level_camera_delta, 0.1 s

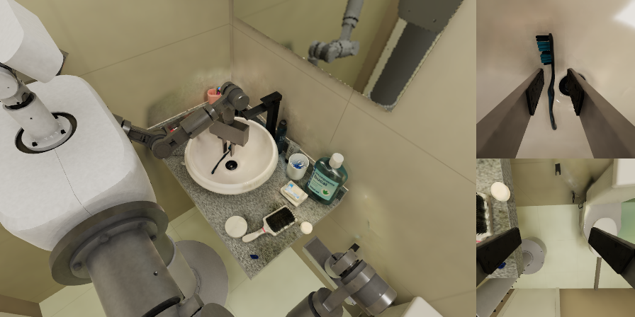R 264 828 186, 18 97 16, 59 2 -81, 94. L -41 896 705, -2 100 -10, 86 -3 -50, 30. Camera 955, 0 80 60, 100 0 0

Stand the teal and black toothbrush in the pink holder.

R500500500500500500500 L501506502498500501493
